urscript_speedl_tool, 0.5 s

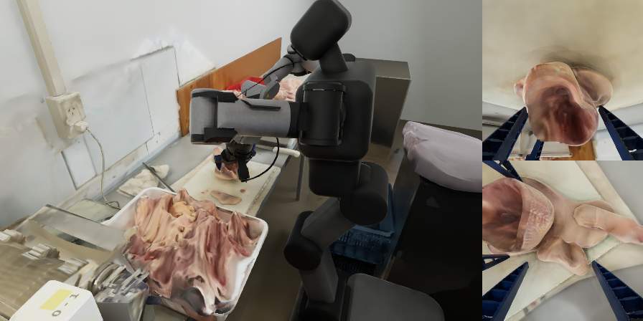R -11 640 1103, -29 93 -24, -51 6 86, 91. L -37 632 1007, -17 87 47, -94 0 -34, 100. Camera 677, 0 52 86, 100 0 0

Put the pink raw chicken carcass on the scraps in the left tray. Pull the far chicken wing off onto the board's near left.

speedl(in_tool([0.005, 0.002, 0.014, 0.00, 0.02, 0.03]), a=5) # right
rq_move(26) # right
speedl(in_tool([0.001, -0.002, 0.002, 0.01, 0.00, 0.00]), a=5) # left
rq_move(0) # left
